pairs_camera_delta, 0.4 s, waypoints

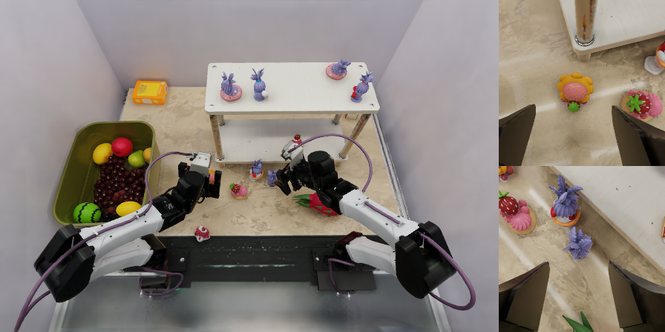R 115 31 940, -63 -26 73, 68 -64 36, 68. L -150 42 948, 21 -52 83, 97 21 -11, 84. Camera 954, 1 -49 -87

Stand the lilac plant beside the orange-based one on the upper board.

R: position x=-30 y=+14 z=+83 rotation rx=-0.5 ry=+1.3 rz=+1.2 grip=+1 | L: position x=+0 y=+0 z=+0 rotation rx=+0.1 ry=+0.1 rz=+0.0 grip=+1
